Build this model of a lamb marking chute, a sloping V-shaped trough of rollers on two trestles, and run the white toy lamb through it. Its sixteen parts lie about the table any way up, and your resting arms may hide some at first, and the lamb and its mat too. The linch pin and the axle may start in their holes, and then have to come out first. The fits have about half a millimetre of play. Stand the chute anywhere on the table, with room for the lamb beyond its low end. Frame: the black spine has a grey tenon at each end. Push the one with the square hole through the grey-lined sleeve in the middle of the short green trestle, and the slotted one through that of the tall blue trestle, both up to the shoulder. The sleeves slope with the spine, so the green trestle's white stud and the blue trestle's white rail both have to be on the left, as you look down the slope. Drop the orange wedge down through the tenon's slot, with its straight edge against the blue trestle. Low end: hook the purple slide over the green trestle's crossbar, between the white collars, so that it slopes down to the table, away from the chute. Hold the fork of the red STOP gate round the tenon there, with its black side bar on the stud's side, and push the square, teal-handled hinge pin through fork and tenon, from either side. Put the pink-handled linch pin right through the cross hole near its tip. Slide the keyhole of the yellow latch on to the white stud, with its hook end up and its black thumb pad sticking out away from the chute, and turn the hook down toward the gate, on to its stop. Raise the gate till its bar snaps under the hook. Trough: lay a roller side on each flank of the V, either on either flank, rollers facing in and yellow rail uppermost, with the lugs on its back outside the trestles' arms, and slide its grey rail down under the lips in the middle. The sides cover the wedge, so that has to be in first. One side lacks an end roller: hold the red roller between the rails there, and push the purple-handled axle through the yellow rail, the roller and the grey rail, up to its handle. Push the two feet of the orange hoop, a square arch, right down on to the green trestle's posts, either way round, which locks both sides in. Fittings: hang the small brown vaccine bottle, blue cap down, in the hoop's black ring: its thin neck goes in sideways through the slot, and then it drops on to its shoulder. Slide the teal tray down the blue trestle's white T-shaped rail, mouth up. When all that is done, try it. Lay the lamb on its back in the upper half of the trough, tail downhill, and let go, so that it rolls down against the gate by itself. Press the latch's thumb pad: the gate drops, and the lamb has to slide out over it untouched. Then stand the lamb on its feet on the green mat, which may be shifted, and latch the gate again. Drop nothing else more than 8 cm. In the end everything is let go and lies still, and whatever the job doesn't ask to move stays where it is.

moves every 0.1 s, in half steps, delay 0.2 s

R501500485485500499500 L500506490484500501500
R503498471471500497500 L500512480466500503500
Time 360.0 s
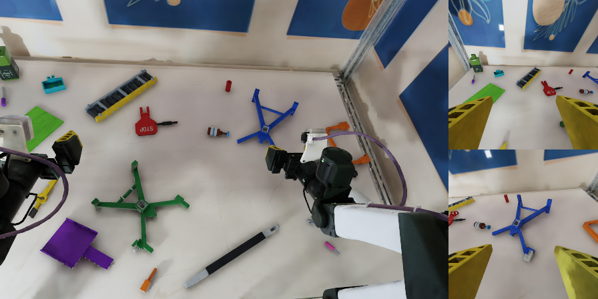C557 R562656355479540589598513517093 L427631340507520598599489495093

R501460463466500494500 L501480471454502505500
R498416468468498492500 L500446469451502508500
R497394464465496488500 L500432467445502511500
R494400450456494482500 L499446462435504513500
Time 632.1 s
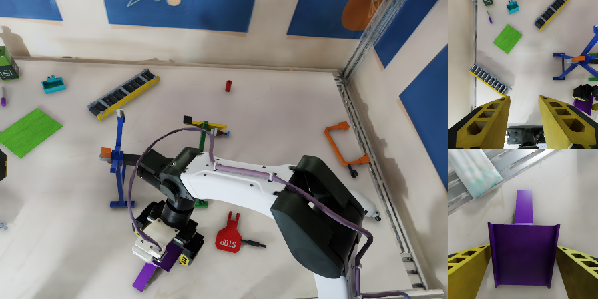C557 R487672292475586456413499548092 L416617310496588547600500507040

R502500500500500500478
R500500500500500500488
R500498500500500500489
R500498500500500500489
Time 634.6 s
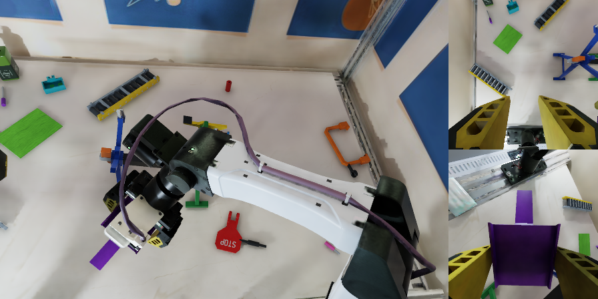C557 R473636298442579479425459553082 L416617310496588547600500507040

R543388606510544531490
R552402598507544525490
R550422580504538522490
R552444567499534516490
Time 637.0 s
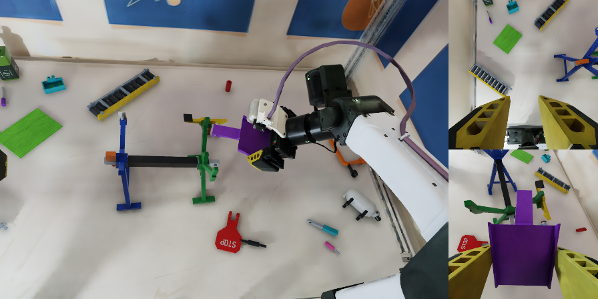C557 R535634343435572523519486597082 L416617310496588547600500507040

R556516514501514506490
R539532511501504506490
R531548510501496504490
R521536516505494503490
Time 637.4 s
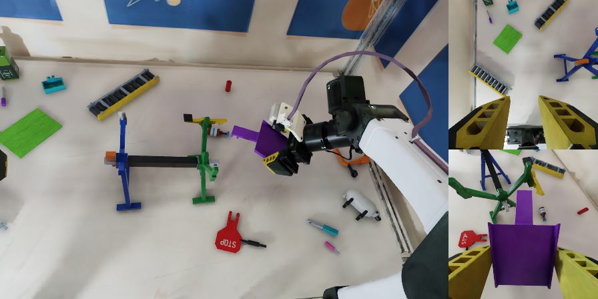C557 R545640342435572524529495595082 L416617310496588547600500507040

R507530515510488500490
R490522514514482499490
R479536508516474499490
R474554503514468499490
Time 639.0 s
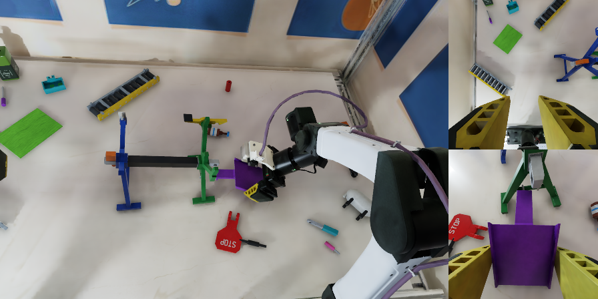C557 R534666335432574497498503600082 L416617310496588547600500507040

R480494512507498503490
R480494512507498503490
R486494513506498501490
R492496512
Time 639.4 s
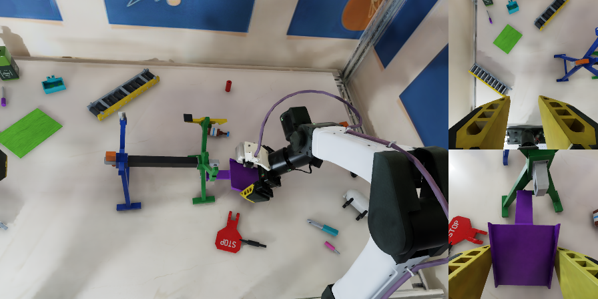C557 R531666335432573496496501600082 L416617310496588547600500507040

R496496511
R496496513
R496496513
R496496513
R496494511
R496494511
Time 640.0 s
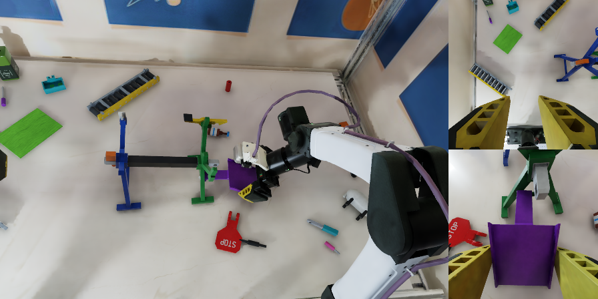C557 R531667335432573496496501600082 L416617310496588547600500507040

R496494509
R498494509
R498494509
R500494508
R500494508
R501496506
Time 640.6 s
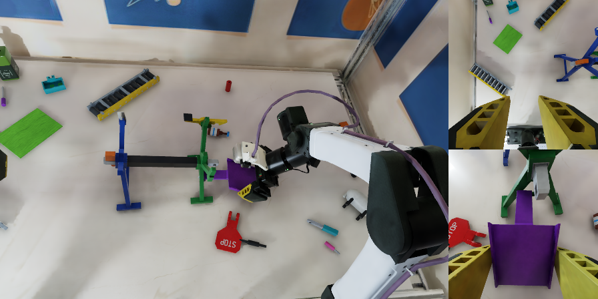C557 R530666336432573496495500600082 L416617310496588547600500507040

hold
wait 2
L518498501494514503500
L537496501487530509500
L554490508484542511500
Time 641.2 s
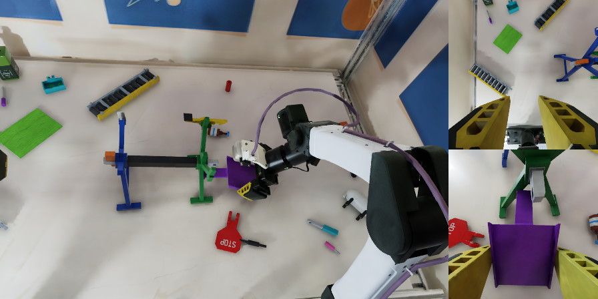C557 R530666336432573497495499600082 L417617310497589546600500506040

L560482517484548513500
L559478519487550515500
L559480519485552515500
L559482519485552515500
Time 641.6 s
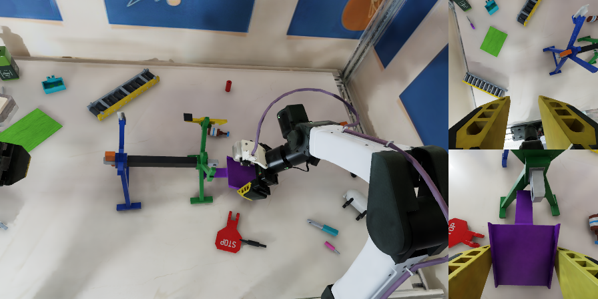C557 R530666336432573497495499600082 L428615313504592540598503482040

L559484519485554515500
L561492519487554515500
L561496519489554514500
L563504520489554514500
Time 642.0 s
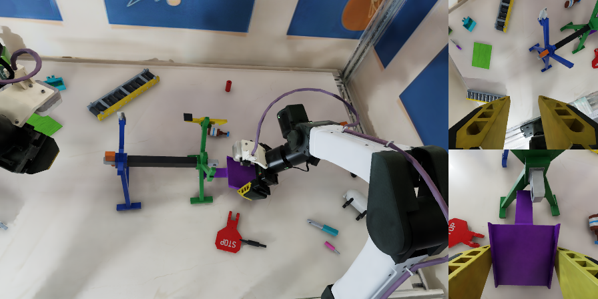C557 R530666337432573497495499600082 L439612318509594533589507456040

L563510522488556512500
L562518525488556512500
L562524525488556512500
L566532524488556511500
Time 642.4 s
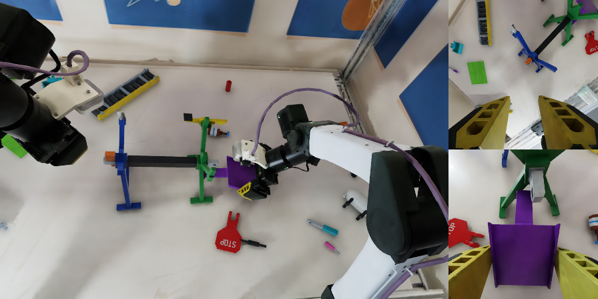C557 R530666337432573497495499600082 L450613322511596526574509433040

L570538523488556511500
L568544524489552508500
L565546522489550506500
L548536517491538504500
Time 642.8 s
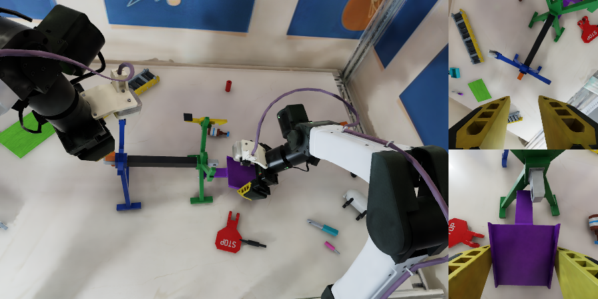C557 R530666337432573497495499600082 L461619327511598518553510416040

L535526514494530501500
L541532514492534502500
L555542520490544502500
L567556522488548502500
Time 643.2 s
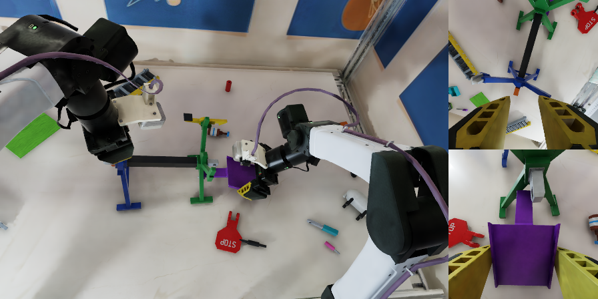C557 R530666337432573497495499600082 L468625330510599513536508407040

L563560518487544505500
L552550514490536502500
L537530513494526499500
L528526509496520499500
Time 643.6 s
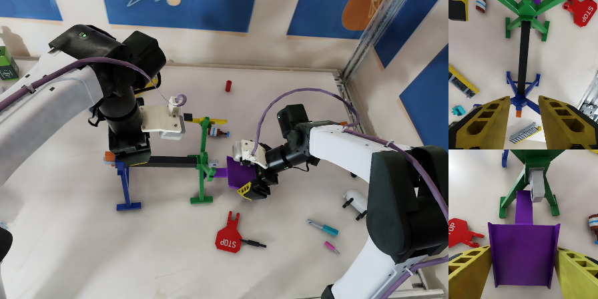C557 R530666337432573497495499600082 L476633333508599506518504402040

L526526509495516497500
L526530509493516497500
L526530509493514497500
L524528510496512499500
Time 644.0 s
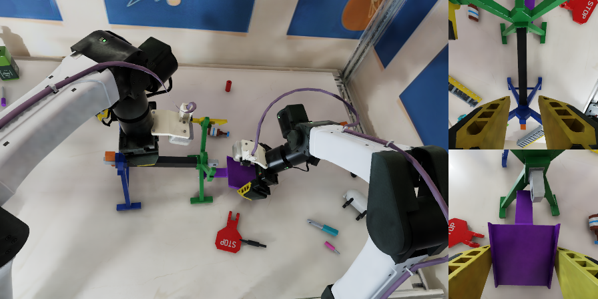C557 R530666337432573497495499600082 L478636334508600504511503401040

L523524506495510497500
L522522506495510497500
L520526508496510499500
L518524507496510499500
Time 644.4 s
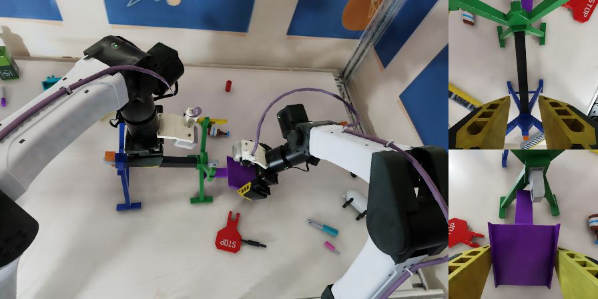C557 R530666337432573497495499600082 L480638334508600503508503400040

L517518505495508497500
L513512504495506497500
L511512504495504497500
L511512504495504497500
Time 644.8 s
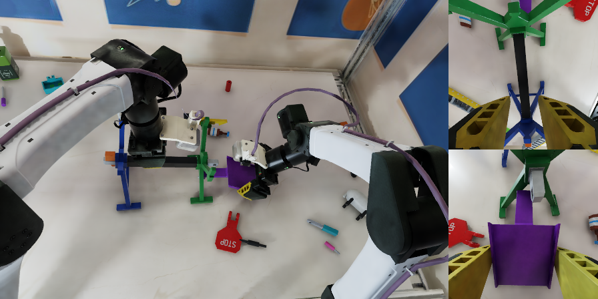C557 R530666337432573497495499600082 L481640335507600503506502400040

L511512504495504497500
L509510502496504499500
L506506499
hold
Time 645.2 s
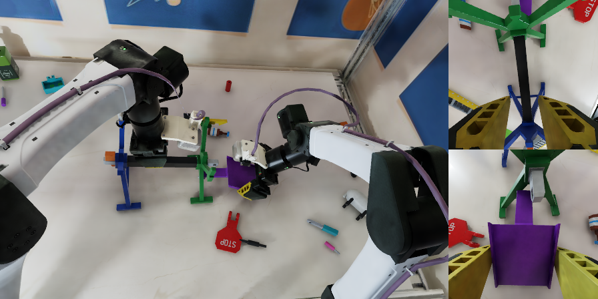C557 R530666337432573497495499600082 L482641335508600502504501400040

L499500496
hold
hold
hold
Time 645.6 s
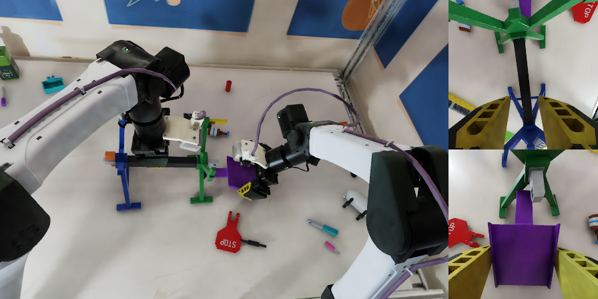C557 R530666337432573497495499600082 L483642335509600501503501400040

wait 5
L505510503500490500500
L512522510504480497500
L516532509502476500500
L518540509502476500500
L514530510502482500500
L508532511502488500500
L502532512502492500500
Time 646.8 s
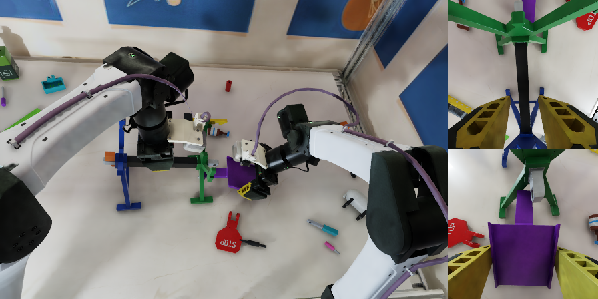C557 R530666337432573497495499600082 L485645335509600501511500401040

L502534510
L500532508
L499530506502496502500
L499530506
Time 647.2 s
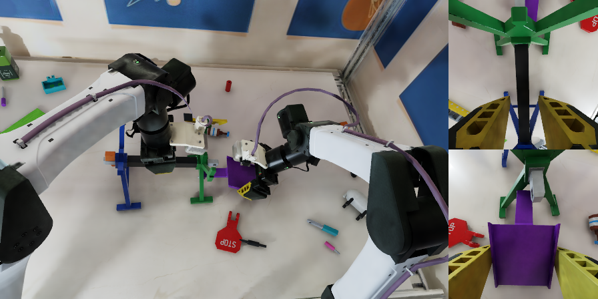C557 R530666337432573497495499600082 L485648335509600501512500401040

L501524506
L501518506
L502512508
L500506508
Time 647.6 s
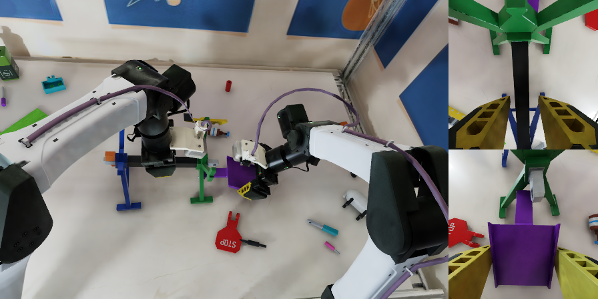C557 R530666337432573497495499600082 L485651335508600500512499401040

L500506508
L497506507
L497504507
L497502505
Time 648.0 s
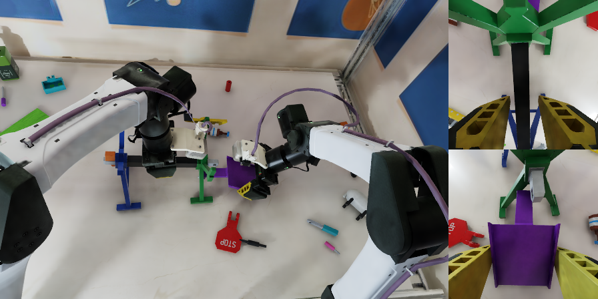C557 R530666337432573497495499600082 L486652335509600501513500401040

L497496507
L496496503
L496496503
L498496500
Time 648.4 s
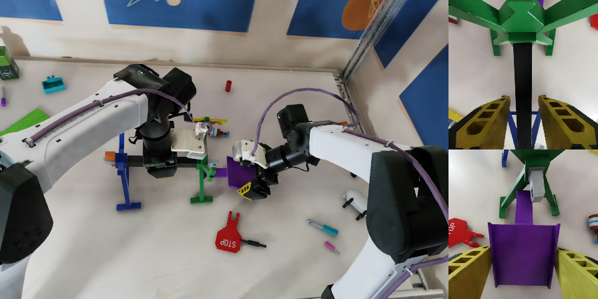C557 R530666337432573497495499600082 L486653336509600502514500401040

L498496500
L498496500
L500494500
L500494500
L500496500
L500496500498500500472
L500496500498500500472
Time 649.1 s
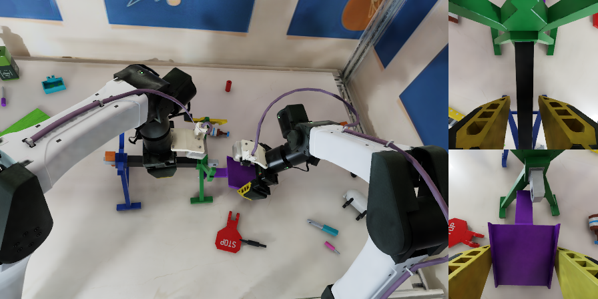C557 R530666337432573497495499600082 L485653336508600502514501401033

L500494500498500500486
L500494500498500500494
L500496500498500500494
L500496500500500500494
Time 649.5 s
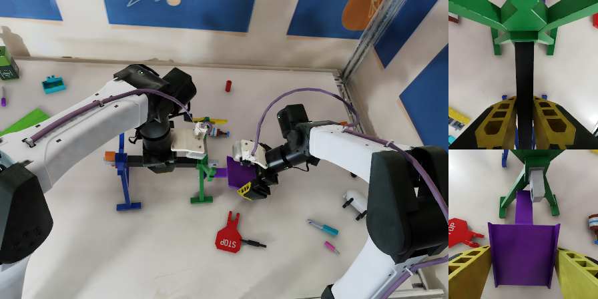C557 R530666337432573497495499600082 L485653336508600502514501401018

L500498502500500500504
L503498504
L503498504
hold
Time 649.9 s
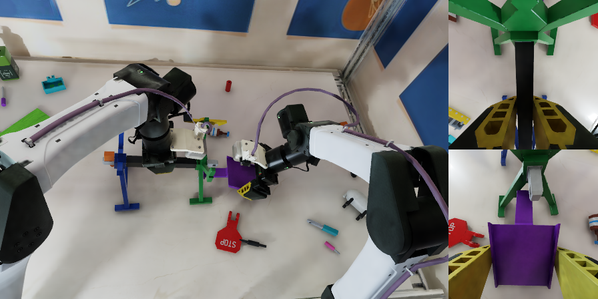C557 R530666337432573497495499600082 L485652335508600501514500401018

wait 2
R506500501498496500490
R515498501498490500490
R517498505496486501490
R519496502494486501490
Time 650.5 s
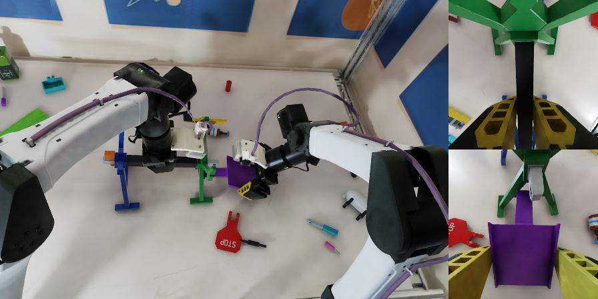C557 R530666338432573497494498600082 L485652335508600501514500401018

R516498501492488502490
R514498499491490504490
R511496494491492504490
R500496490493494503490
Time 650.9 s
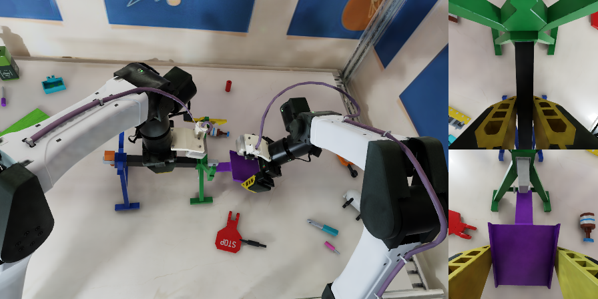C557 R533666342433574495490497599082 L485652335508600501514500401018

R489494484493496503490
R483494485493498503490
R485494487493498503490
R480494483493498505490
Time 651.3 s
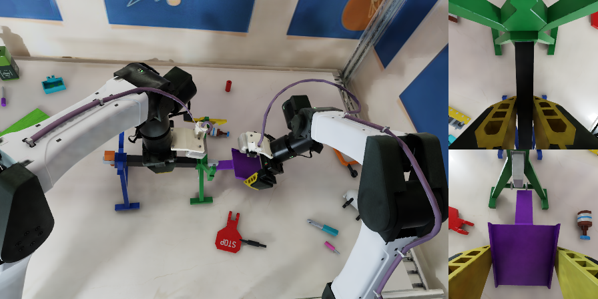C557 R534666343433574495489497599082 L485652335508600501514500401018

R478494482493498503490
R479494484493498503490
R483494485493500503490
R490494490495500505490
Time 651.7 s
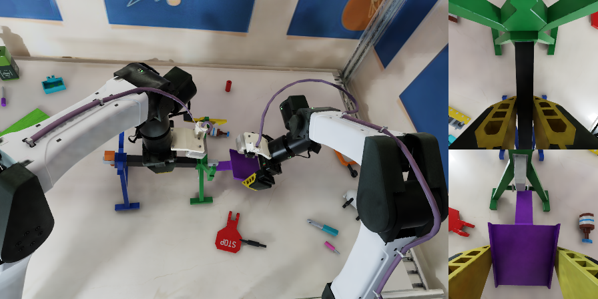C557 R532666342433574493487497599082 L485652335508600501514500401018

R492496489495500505490
R492496491495500505490
R492494491495500505490
R492496491494500503490
R494496491
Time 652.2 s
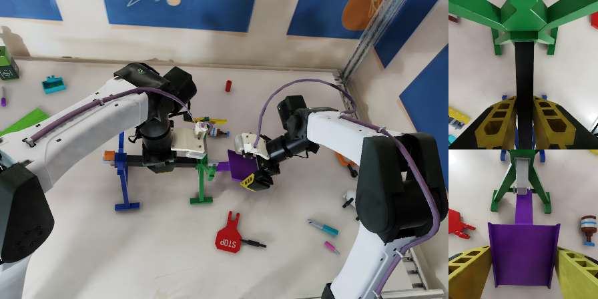C557 R531666342433574493487498599082 L485652335508600501514500401018

R494498491
R497498493
R499498494
R501500496
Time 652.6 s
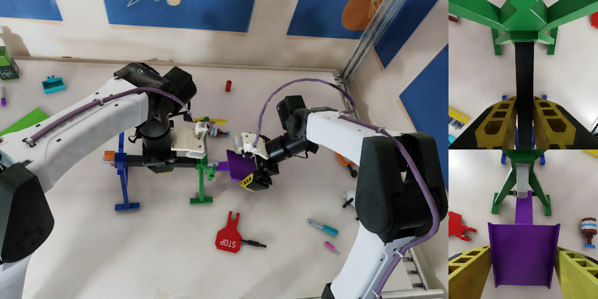C557 R530665342432573492487499599082 L485652335508600501514500401018

R501500496
R501500496
hold
hold
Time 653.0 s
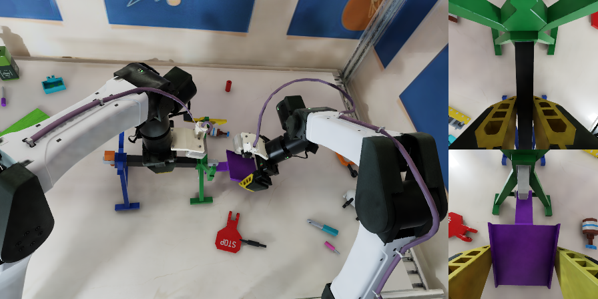C557 R530665341432573492487499599082 L485652335508600501514500401018

hold
hold
hold
R502502498
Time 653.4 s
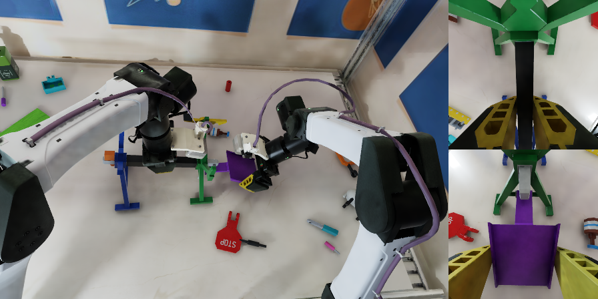C557 R530665341432573491487500599082 L485652335508600501514500401018

R501502496498500500490
R501502496
R501502496
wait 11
R500502500
R496502503
R494502503
R493502503
R492502502
R490502500
R490500500
R492500502
R493502505
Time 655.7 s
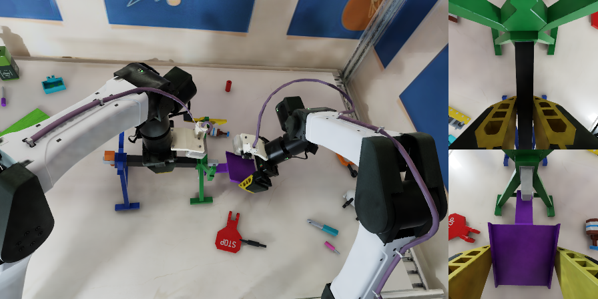C557 R530665340432572490487501599082 L485652335508600501514500401018

R493502507
R491504508
R492504510
R491504508
R493502505
R493498503
R493496503
R493496503
R491494506
R491498508
R492502510
R491504508
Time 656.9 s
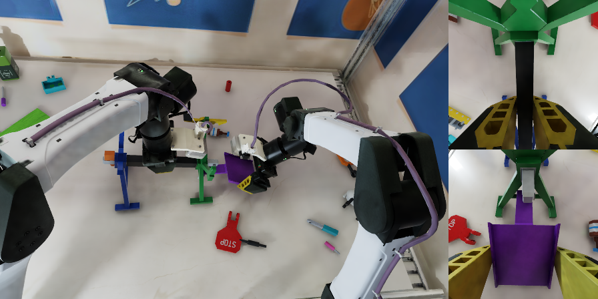C557 R529666340432572489487502599082 L485652335507600501514500401018

R491506506
R491504506
R491500504
R489498508
R490496510
R489494514
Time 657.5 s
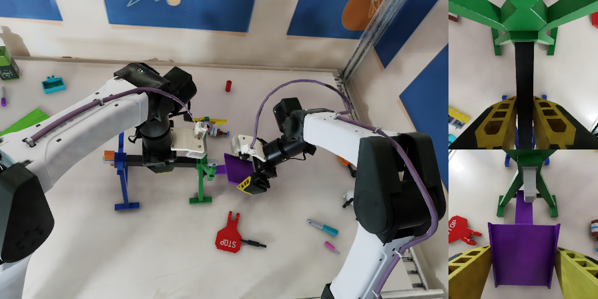C557 R529666339432572489488504599082 L485652336507600501514500401018

R489494516506500499490
R489496516508500500490
R487496515508500500490
R488496511508500500490
R489498506508500500490
R489496506508498500490
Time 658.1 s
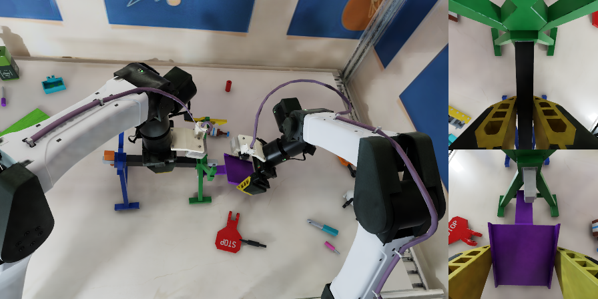C557 R529666339432572489488504599082 L485652336507600501514500401018

R489494508508498500490
R488494512508498498490
R487496515508498498490
R485494515508498498490
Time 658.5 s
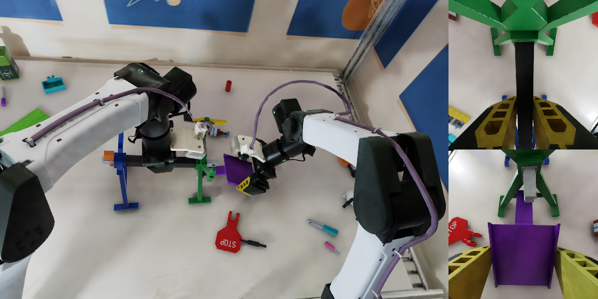C557 R528666339431572489489505599082 L485652335507600501514500401018

R483494516510498498490
R482494514510498500490
R480494514510498500490
R478494514510498500490
R476494513510498500490
R478494512510498500490
R478494514510498500490
R478494514512496500490
R478494514512496500490
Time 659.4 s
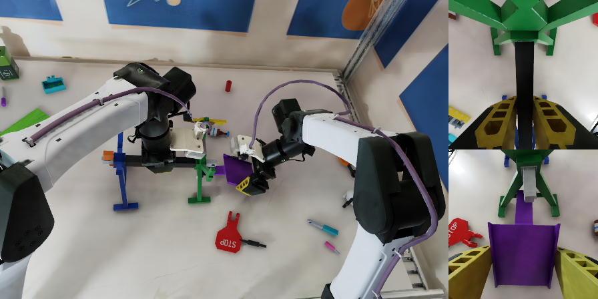C557 R528666339432572488489506599082 L484652335507600501514500401018

R478494514512496500490
R480494512510496500490 L504500499
R484494511510498500490 L508500500
R486494511508498500490 L508500500
R486494511508498500490 L508500500
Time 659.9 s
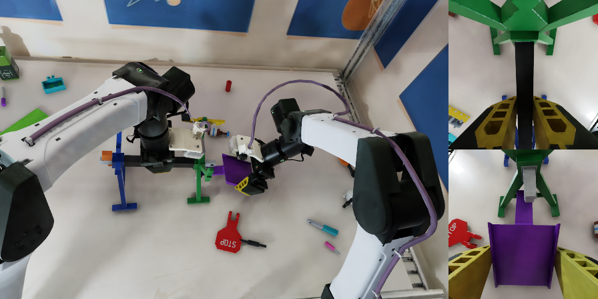C557 R528666339432572489489505599082 L484652335506600501515500401018

R486494511508498500490 L508500500
R486494511510498500490 L508500500
R484494511508498500490 L508500500
R486494511508498500490 L508500500
R486494511508498500490 L506500501
R484494511508498500490 L506500501
R484494511508498500490 L506500501
R495496507506498499490 L506500501
R503498504504500499490 L506500501
R509500502502500500490 L506500501
R511500502 L506500501
R514498508506498499490 L506500501
R516498511508496498490 L504500501
R517498515510496498490
R520496521512496498490
R518496519510498498490
R516496517508498498490
